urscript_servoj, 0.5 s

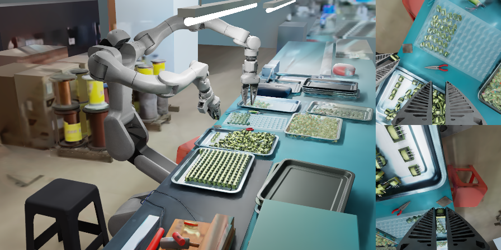R joints -17 14 -78 -73 -107 64 12, 389 378 73, 13 56 -82, -97 23 1, 23. L joints -45 34 162 -69 115 -29 63, 566 409 170, 0 0 -100, 87 49 0, 30. Camera 945 -1674 800, -31 88 -34, 94 34 0
servoj([-0.2945, 0.2435, -1.3565, -1.2726, -1.8651, 1.1210, 0.2012]) # right
rq_move(206) # right
servoj([-0.7927, 0.5861, 2.8342, -1.1994, 2.0000, -0.5083, 1.1067]) # left
rq_move(190) # left

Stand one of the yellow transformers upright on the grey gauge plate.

servoj([-0.3013, 0.4143, -1.4444, -1.0327, -1.8884, 0.9871, 0.1808]) # right
rq_move(229) # right
